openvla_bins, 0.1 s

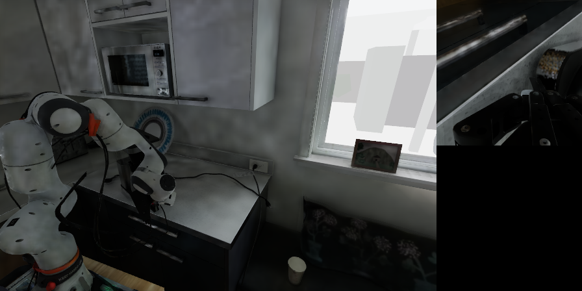R -370 304 1116, -49 45 75, -50 -85 18, 0. Camera 885, -2 -93 -37

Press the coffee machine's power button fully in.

129 128 126 128 128 128 94
